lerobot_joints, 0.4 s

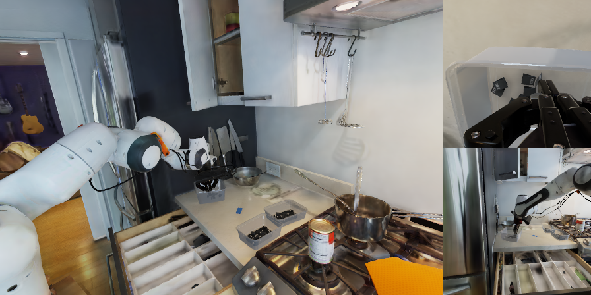R joints 3 60 15 -66 -17 138 -30, 797 188 45, 21 6 -98, -74 66 -12, 3. Camera 6 -579 580, 75 62 -25, 62 -78 -9
{"j1.pos": 3.3, "j2.pos": 60.3, "j3.pos": 14.9, "j4.pos": -65.5, "j5.pos": -16.8, "j6.pos": 137.7, "j7.pos": -29.9, "grip.pos": 4}

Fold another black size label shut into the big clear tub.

{"j1.pos": 3.5, "j2.pos": 61.6, "j3.pos": 14.9, "j4.pos": -62.8, "j5.pos": -17.4, "j6.pos": 136.3, "j7.pos": -28.8, "grip.pos": 0}
